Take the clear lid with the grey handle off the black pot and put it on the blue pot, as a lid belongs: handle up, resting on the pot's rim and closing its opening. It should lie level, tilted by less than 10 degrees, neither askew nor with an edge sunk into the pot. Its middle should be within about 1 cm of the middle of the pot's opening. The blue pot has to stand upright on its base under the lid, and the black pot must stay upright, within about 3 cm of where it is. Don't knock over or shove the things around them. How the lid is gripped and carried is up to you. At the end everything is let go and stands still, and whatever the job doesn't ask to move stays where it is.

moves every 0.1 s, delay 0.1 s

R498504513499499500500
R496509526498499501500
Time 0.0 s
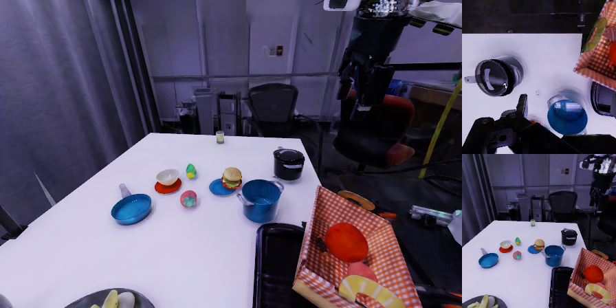C529 R561531350507597521487522403088e666432301

R495513539497498501500
R494517549496497500500
R493518553496497500500
R493512541498497499500
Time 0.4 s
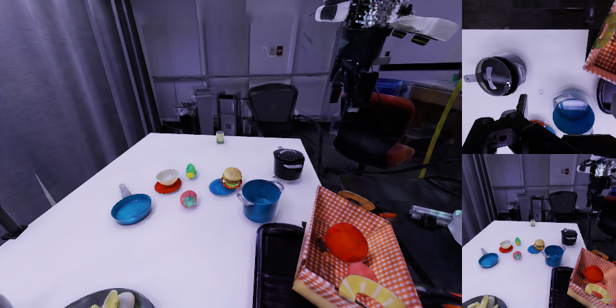C529 R560536360505598517488517402088e661430303

R492512541498497499500
R491513543498497499500
R491515549498497500500
R493512541
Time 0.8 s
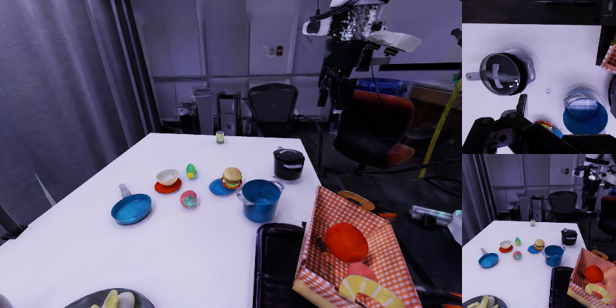C529 R559540370504599513490514401088e652427308

R493515542498497499500
R492517542498497500500
R491520546497497500500
R492516536497498500500
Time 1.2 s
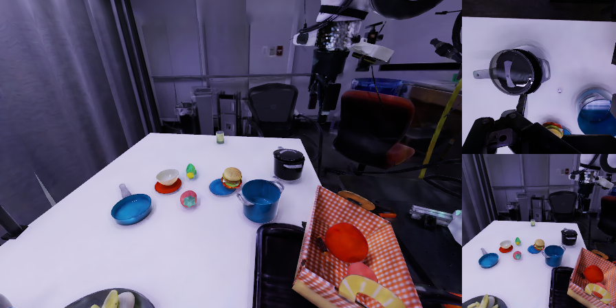C529 R558545381503599512492512401088e644426313

R491519536497498500500
R490521537496497501500
R489525541496497501500
R491520534497498501500
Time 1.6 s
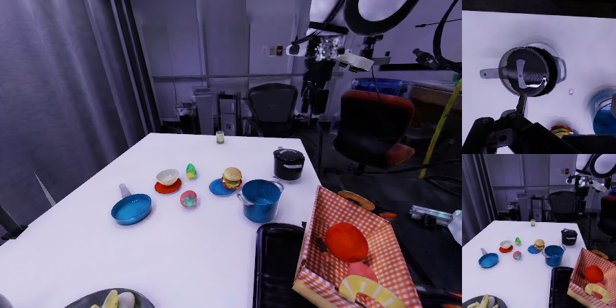C529 R557551391502600508494508401088e634425319

R490523533497498500500
R488527533496497501500
R488529534496497501500
R490525530497497501500
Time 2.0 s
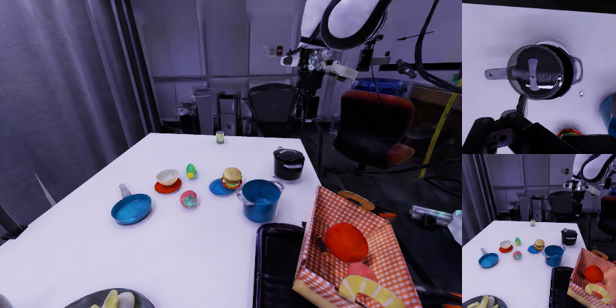C529 R556558399501600504495504400088e623427324

R491525527
R491522522498498500500
R492520519
R494517517
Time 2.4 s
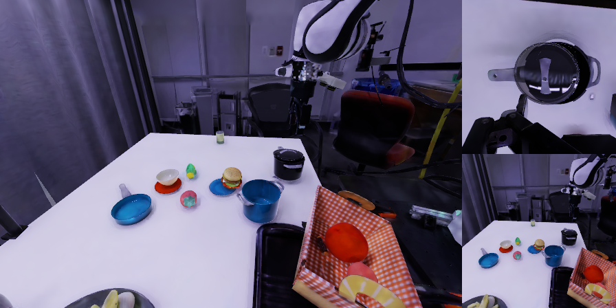C529 R554566404502600502497502400088e612429329

R495514516499499501500
R496511514
R496509513
R496508512499499502500
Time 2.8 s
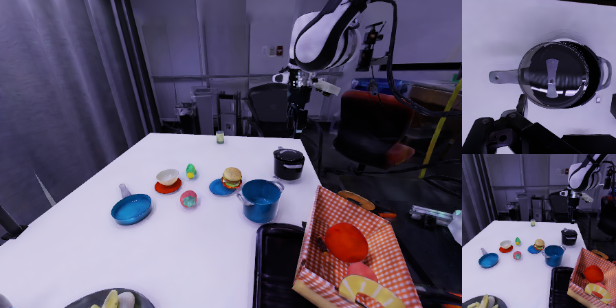C529 R554569407502600501497501400088e608431331

R495508511
R495508511
R495506509
R494503507
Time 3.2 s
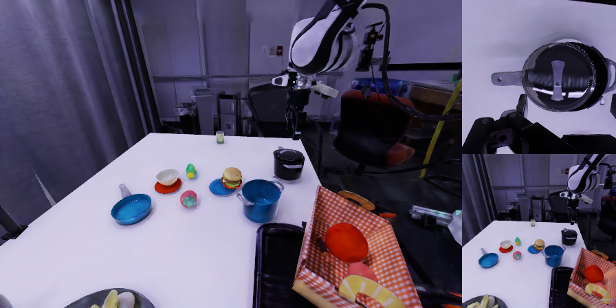C529 R554572408502600500498500400088e605432332

R494501505
R494500504
R495499504
R495499504
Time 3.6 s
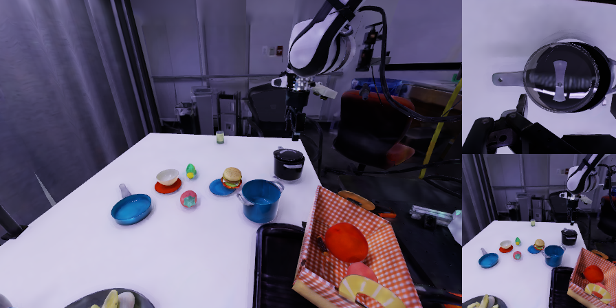C529 R554572409501600500498500400088e604433333

R496500504
R498500503
R499501502
hold
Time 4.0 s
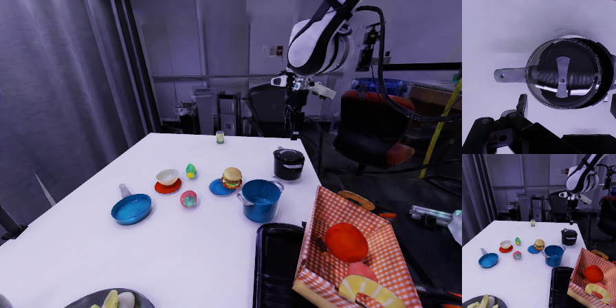C529 R553572410500600500498500400088e604433333

hold
hold
hold
hold
R500510500494500499460
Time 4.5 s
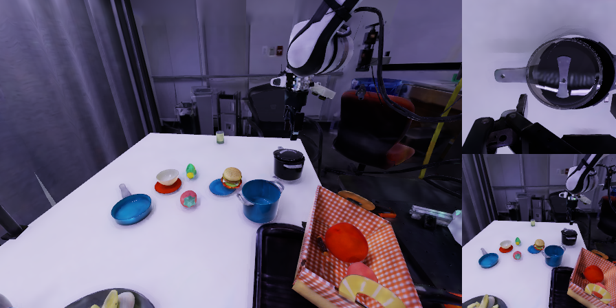C529 R553572410500600500498500400088e603434334

R500519500490500498460
R501525501487500497460
R501522502489500497462
R500520502493500497471
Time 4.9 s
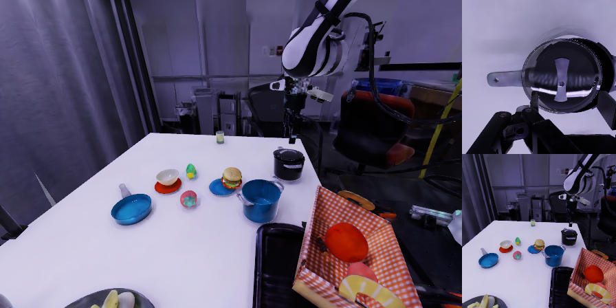C529 R553577410500600492498492400056e600436336

R500516499495500498480
R500513496497500499490
R500510495
R500509496
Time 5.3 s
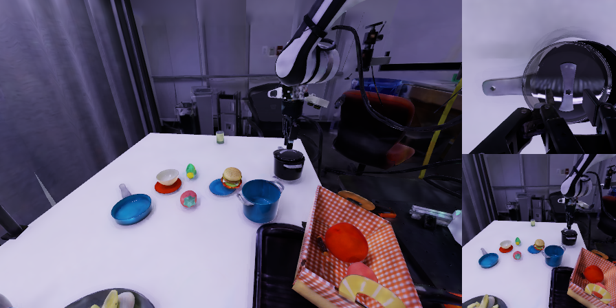C529 R553582410502599489498489401036e596439339

R500508498
R500509499
R501509500
R501506501
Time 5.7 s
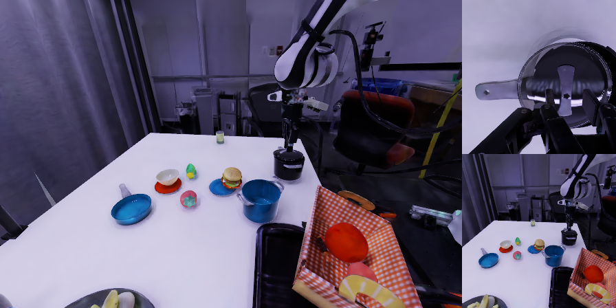C529 R553585409502599488498488401036e595440340

R501503501
hold
hold
hold
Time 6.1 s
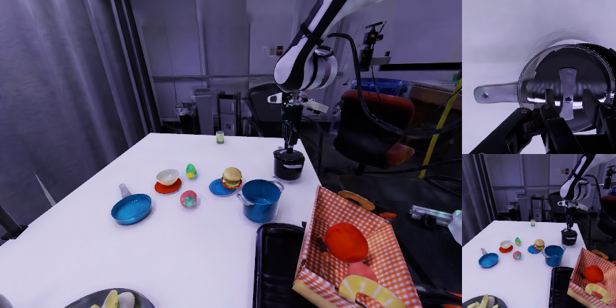C529 R553586409502599488498488401036e594441341

R500499500500500500463
R500500500500500500463
R500500500500500500467
R500500500500500500476
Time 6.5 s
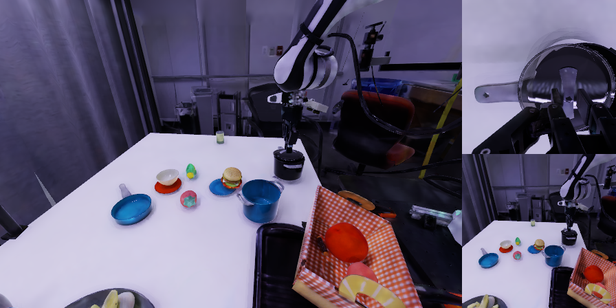C529 R553586409502599488498488401014e594441341

R500500500500500500485
R500500500500500500488
R500500500500500500488
R500500500500500500488
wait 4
R500490501
R500480501
R491469486
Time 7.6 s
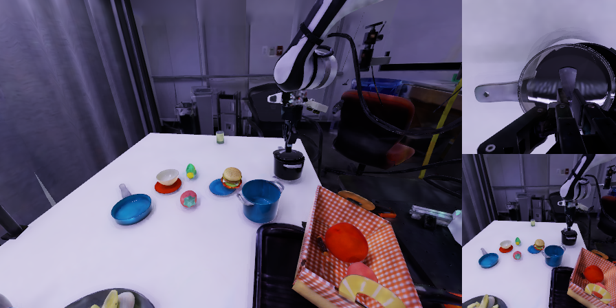C529 R553585410501599489498489401011e595440340

R484460469502500500490
R479463455
R479470445502500498490
R483479443
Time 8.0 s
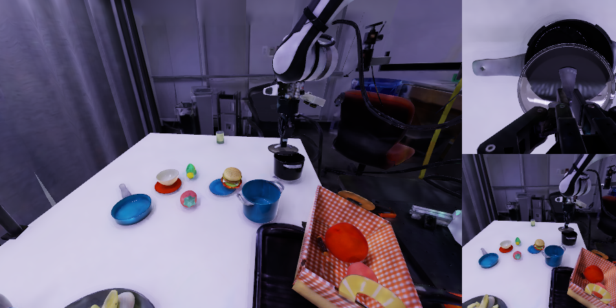C529 R543576401499600491499491400011e598437335

R486486445502501498490
R487490449503501498490
R487491452504501498490
R486493452504501499490
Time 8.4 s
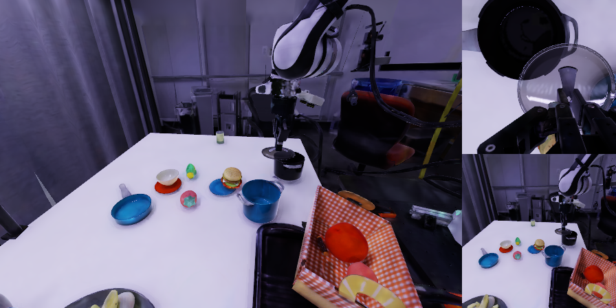C529 R537575389500600492499492400011e600434330

R484494453504501499490
R484495454504501499490
R484496454504502499490
R484498455504502499490
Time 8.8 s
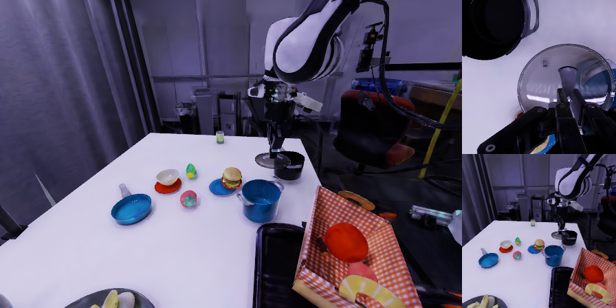C529 R529574376500600494499494400011e601433326

R486498458504501500490
R492498468504501500490
R496500474503501499490
R498502479503501499490
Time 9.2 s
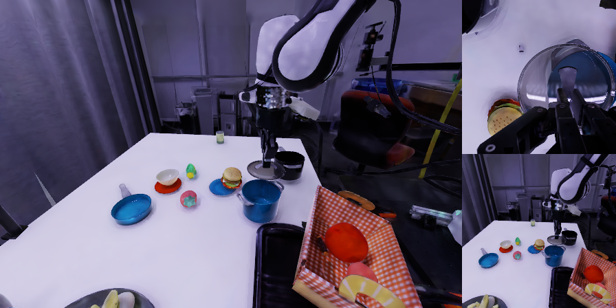C529 R523575365500600496499496400011e600433323

R499503481503501499490
R499504483503501499490
R500505485503501499490
R500505488503501499490
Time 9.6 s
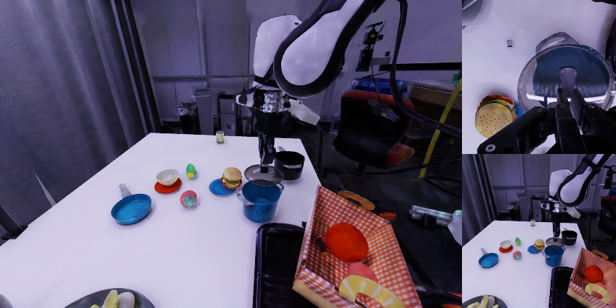C529 R521576361499600497499497400011e599433322

R501506490503501499490
R501506490503501498490
R501506490503501498490
R501505491503501498490
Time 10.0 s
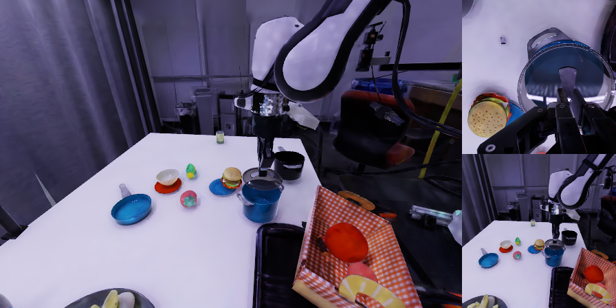C529 R520577358499600498499498400011e598433321

R501504493503501499490
R503503496
R504502498
R505501498
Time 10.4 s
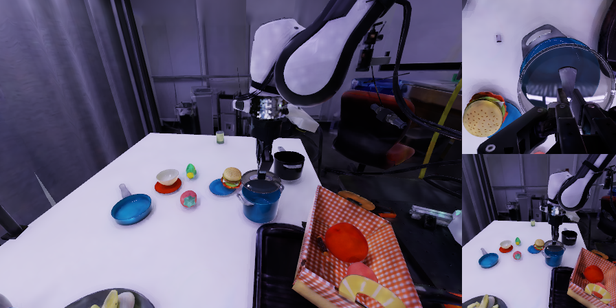C529 R519578357499600498498498400011e598433321

R505501498
R505501498
R505501498
R504500499
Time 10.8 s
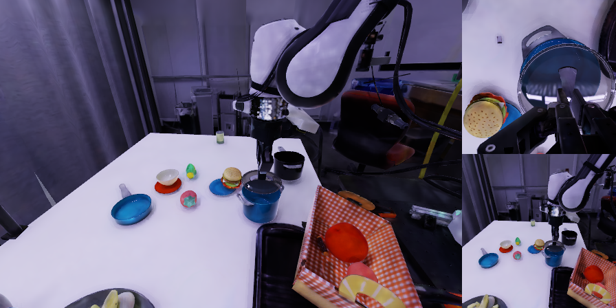C529 R520578356500600500498500400011e598433320

R503499500
R502498501
R501498501
R501498501
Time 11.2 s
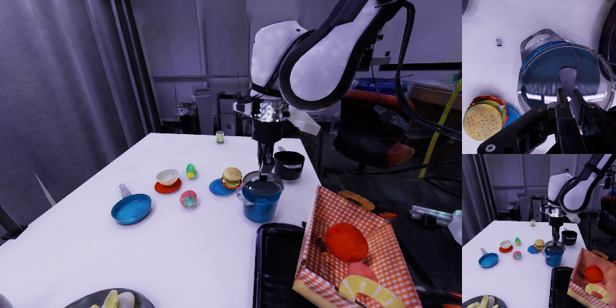C529 R520578356500600501498501400011e598433320

R500498500
R500498499
R500498499
hold
hold
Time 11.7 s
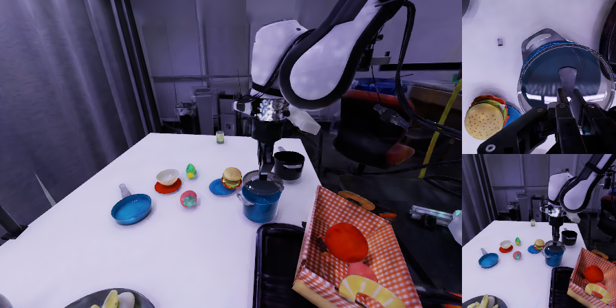C529 R520578357500600501498501400011e598433320

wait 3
R500507500
R499512501
R499516501
R497519502
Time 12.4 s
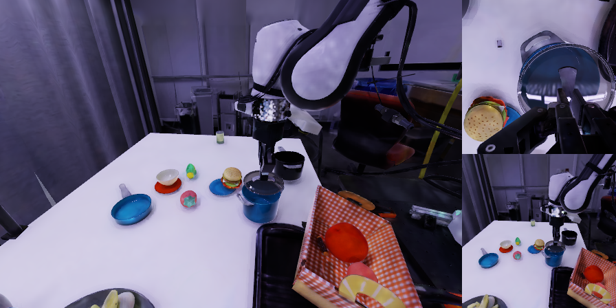C529 R521579356500600501498501400011e598433320

R496520502501500500490
R495519501
R495518501
R494518500
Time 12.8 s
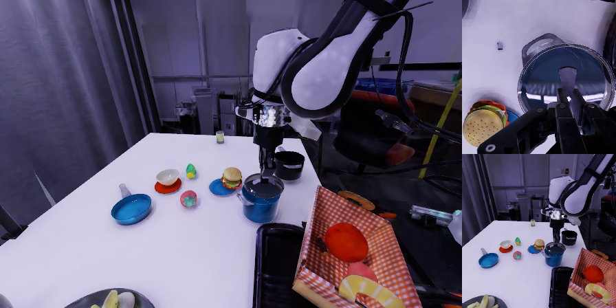C529 R521582357500600502498502400011e595434320

R494516500
R494513500
R493511500
R493508500
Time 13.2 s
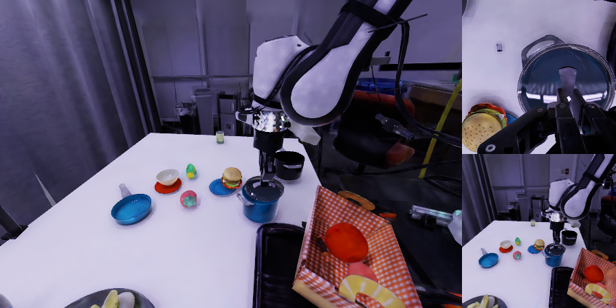C529 R522584357501600502498502400011e594435320

R493507500
R493507500
R493507500
R493507500
R494506501
